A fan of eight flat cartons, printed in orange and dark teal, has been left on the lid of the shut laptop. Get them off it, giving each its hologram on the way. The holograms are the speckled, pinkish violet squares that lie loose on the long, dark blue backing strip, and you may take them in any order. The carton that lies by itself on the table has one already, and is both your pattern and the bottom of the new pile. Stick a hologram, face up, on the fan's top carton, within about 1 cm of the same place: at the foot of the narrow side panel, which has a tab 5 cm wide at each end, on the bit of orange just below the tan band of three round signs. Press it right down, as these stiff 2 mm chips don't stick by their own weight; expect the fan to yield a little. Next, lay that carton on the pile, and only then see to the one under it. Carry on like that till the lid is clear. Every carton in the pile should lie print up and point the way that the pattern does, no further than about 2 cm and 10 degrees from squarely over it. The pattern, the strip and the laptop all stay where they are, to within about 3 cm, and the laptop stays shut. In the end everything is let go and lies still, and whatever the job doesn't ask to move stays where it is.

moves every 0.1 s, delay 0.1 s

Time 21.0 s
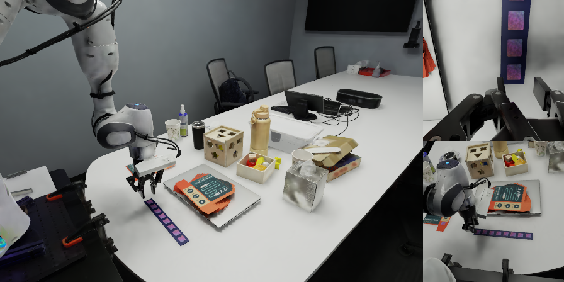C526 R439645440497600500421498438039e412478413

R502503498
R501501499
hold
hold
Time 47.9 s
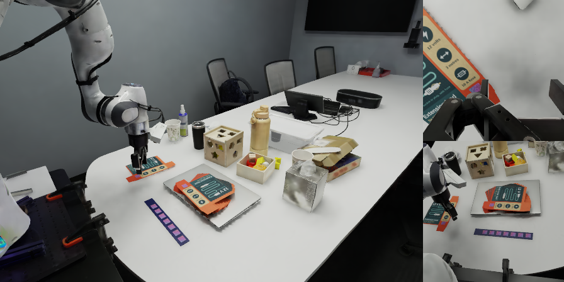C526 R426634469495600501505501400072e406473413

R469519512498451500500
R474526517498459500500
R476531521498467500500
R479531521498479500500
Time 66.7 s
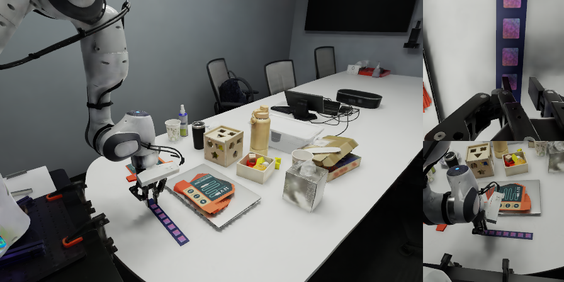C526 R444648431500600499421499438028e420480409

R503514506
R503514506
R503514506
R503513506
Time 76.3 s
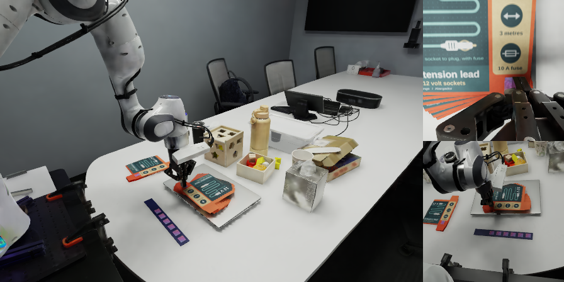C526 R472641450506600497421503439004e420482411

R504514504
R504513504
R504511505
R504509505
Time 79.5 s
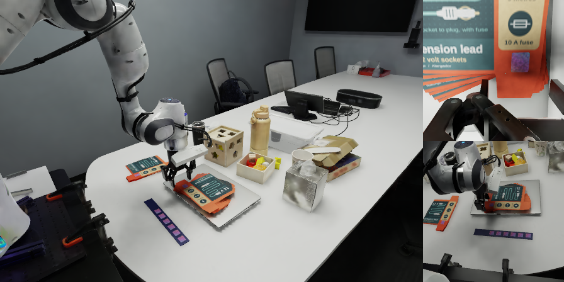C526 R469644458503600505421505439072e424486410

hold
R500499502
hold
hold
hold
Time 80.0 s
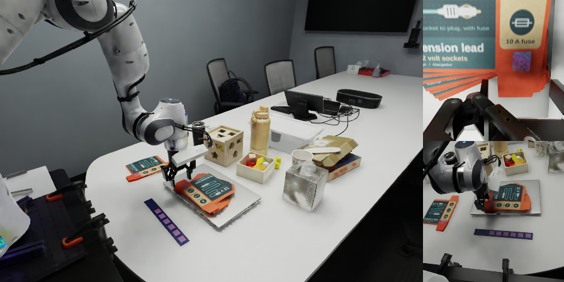C526 R469644458503600506421505439072e424486409

hold
hold
hold
hold
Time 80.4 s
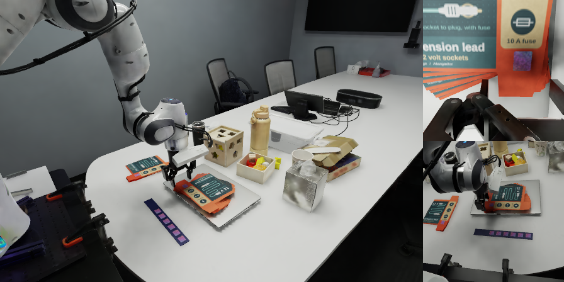C526 R469644459502600506421506439072e425486409

hold
hold
R501500500
hold
R501500501500501499500
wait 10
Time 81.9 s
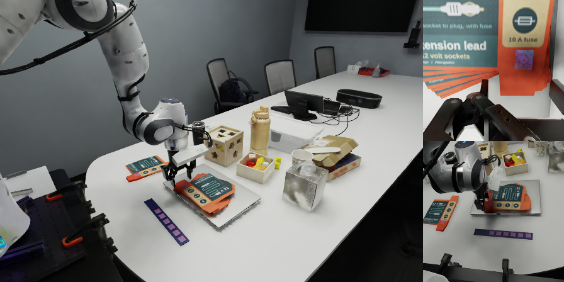C526 R469644459503600506421506439072e424486409

hold
hold
hold
R500501499
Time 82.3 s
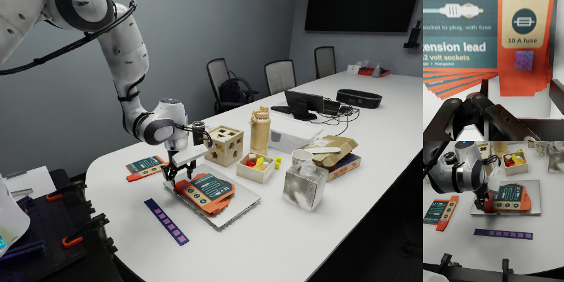C526 R469644459503600506421506439072e424486410

hold
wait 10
R501500500499500500468
R501500500499500500468
R500500500499500500471
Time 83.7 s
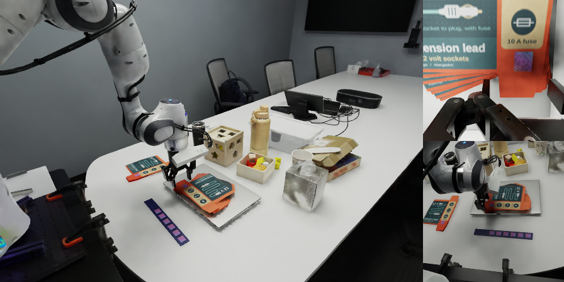C526 R469644459503600506421506439064e424486410

R500499500499500500482
R500499500499500500491
R500499500500500500491
R500497500500500500491
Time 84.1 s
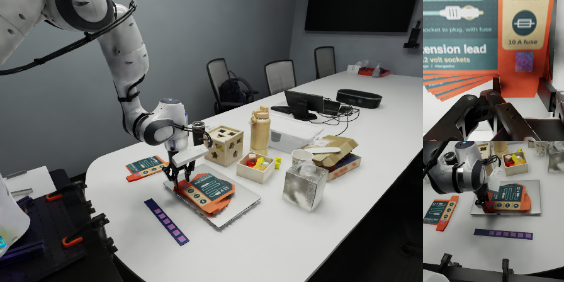C526 R469644459503600506421506439049e424486410

R500496500
R500496500
R500496500
R499496499
R499496499
R499496499
R499496499
R499496499
R499497499
R498498498
R497499497
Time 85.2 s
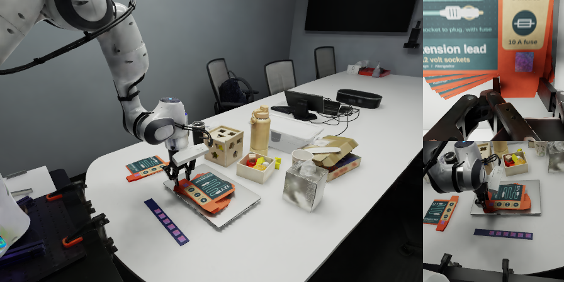C526 R470644459504600506421507440049e424486410

R497499497
R497500497
R498499498
hold
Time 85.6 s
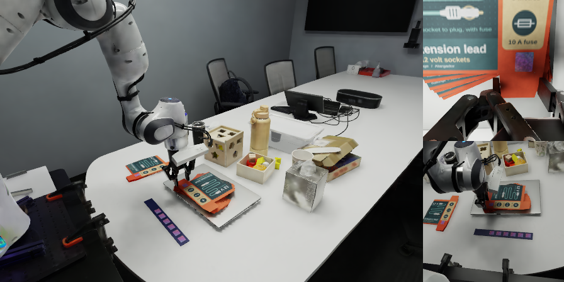C526 R469643459504600506421506439049e424486410

hold
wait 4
R499493502
R497485503
R485475509500497501490
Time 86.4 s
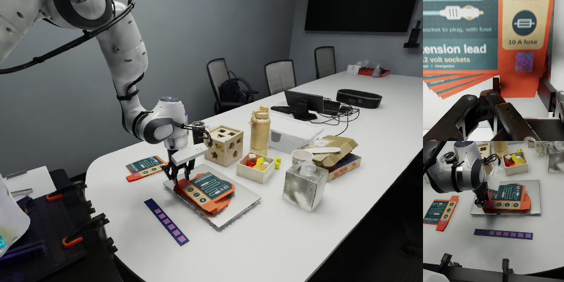C526 R469643459503600506421506439049e423484409

R473468515500494501490
R454468515499482501490
R440471512499471502490
R433478507498461502490
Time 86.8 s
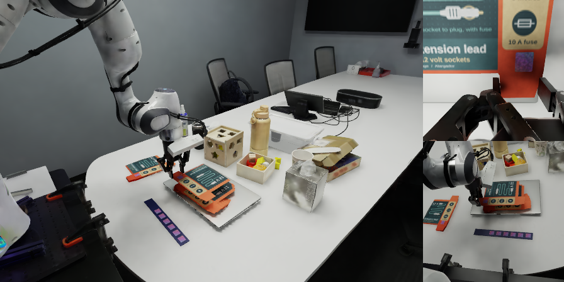C526 R462635463502600506427505432049e419479408

R433484502498456503490
R437490502498453502490
R440494505499452502490
R445500509499452502490
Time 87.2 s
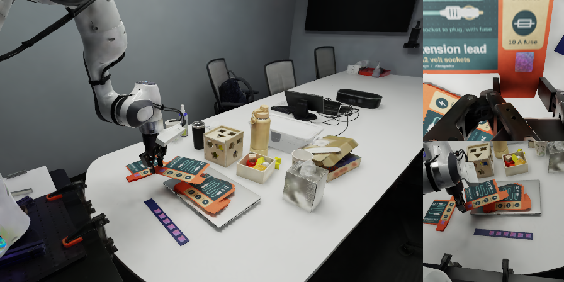C526 R441631465497600503461501408049e414472406

R448504513498452502490
R455509516498452501490
R460513519498451501490
R467520522498452501490
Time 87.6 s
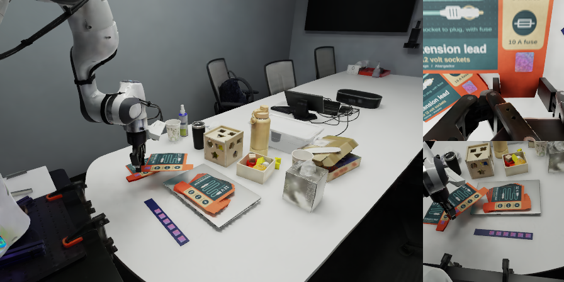C526 R425631466496600498507498400049e412472408

R473526526498452501490
R477533531499461502490
R478538535499470502490
R480538533500481502490
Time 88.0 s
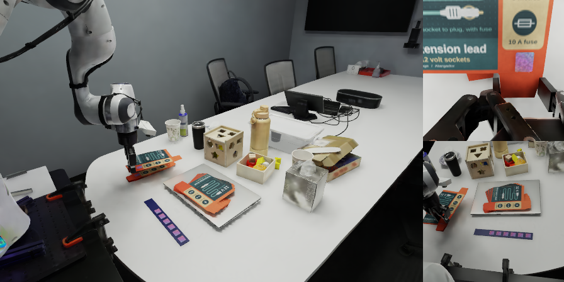C526 R416635470498600493548495412049e410475412

R483536530501489502490
R488532524501493501490
R493528520501495501490
R498523516501497500490
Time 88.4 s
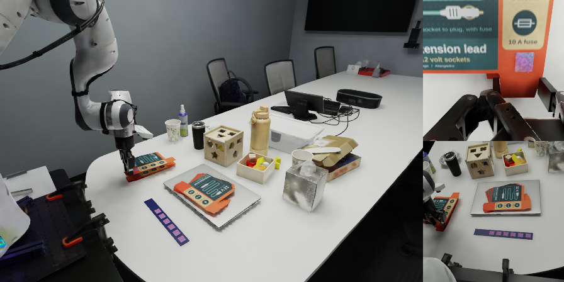C526 R411643475497600492557495418049e410482418

R500520514
R500518513
R500516512
R500514512
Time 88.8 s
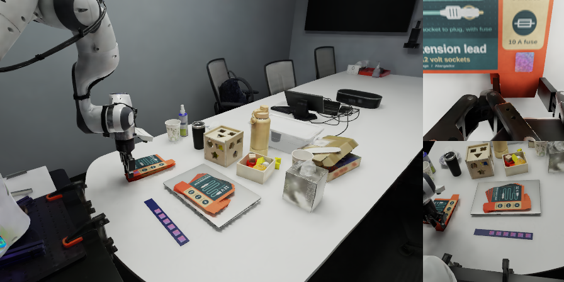C526 R410646476498600491558494419049e410485420

R500513512
R500512512
R499511511
R499511511
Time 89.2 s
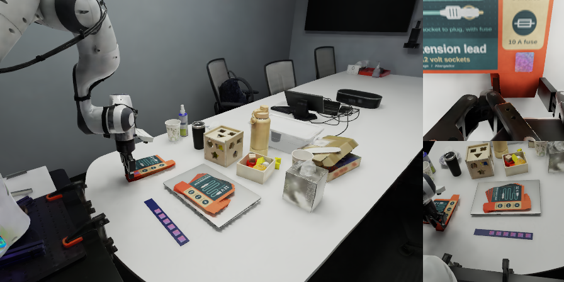C526 R410647477498600491558494419049e410486420

R499510511
R499510510
R499507507
R499505505
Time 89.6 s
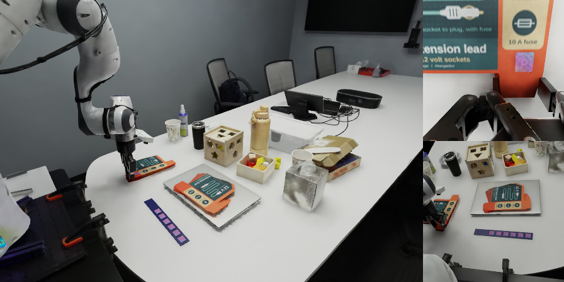C526 R410649478498600492558494419049e410488422

R500502502
hold
hold
R500498499
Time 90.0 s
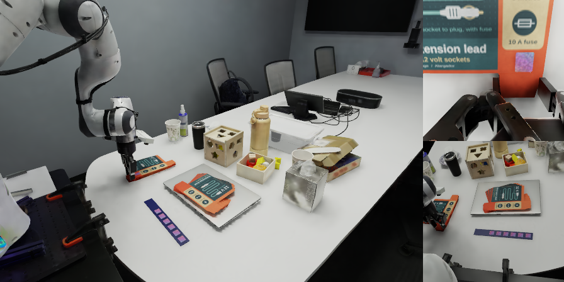C526 R410650480498600493559495419049e410489422

R499498499
R499498499
R499498499
R499498499
R499498499
R499498499
R499498499
R499498499
R499498499
R499498499
R499498499
R499498499
R499498499
R499498499
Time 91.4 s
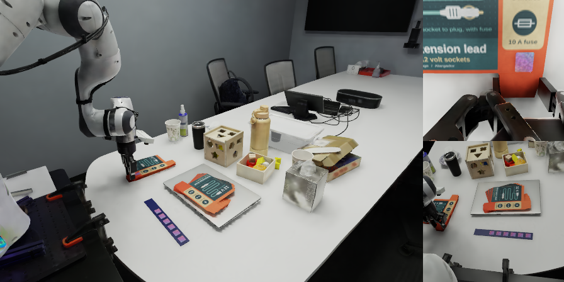C526 R410650480498600493559496419049e410489422

R499499499500500501515
R499499499500500501515
R500500499500500501515
R500500499500500500514
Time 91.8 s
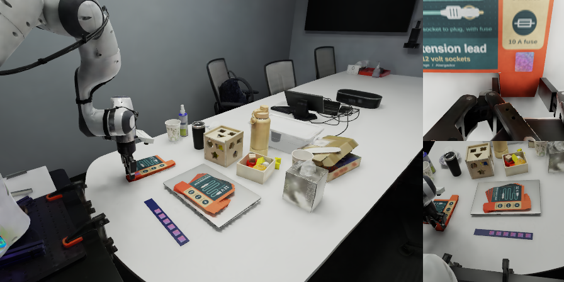C526 R410650479497600493559496419055e410489422

hold
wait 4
R502492498
R504485496
R511476487500506500500
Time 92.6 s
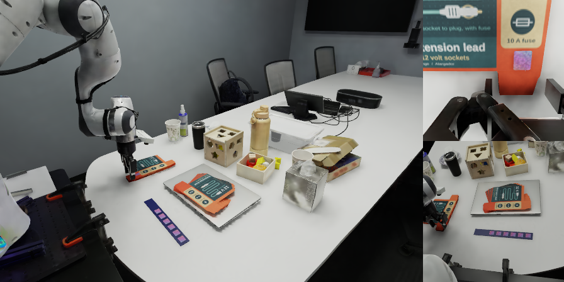C526 R410649479497600493559496419064e410488421

R517469477501512500500
R523469468501525500464
R525471463501535499464
R526475459501542499467
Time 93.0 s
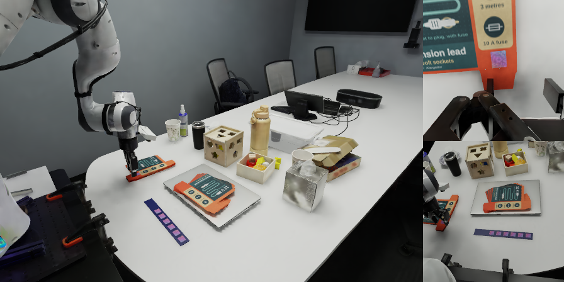C526 R415642474496600495548497412056e411481416

R527478457501545498478
R528481455501547498488
R530483454500548498500
R531486453500549497500
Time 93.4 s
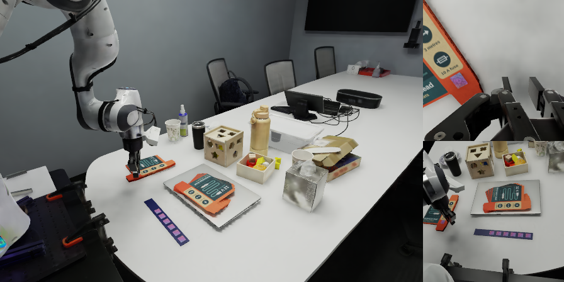C526 R424636462495600498506498400028e412474410

R532488453500549497500
R532493454500549497500
R531496456500549498500
R533503454500548498500
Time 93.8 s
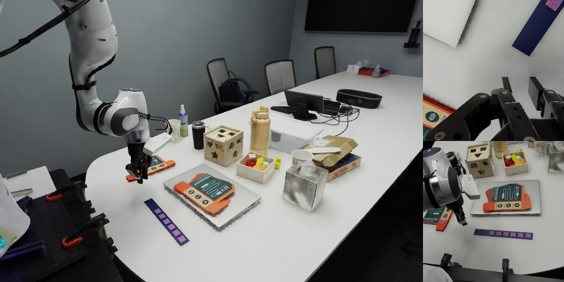C526 R434634448497600499459498409028e413470404

R536509452500546498500
R535520455500533498500
R532531459500521499500
R523537472500511499500
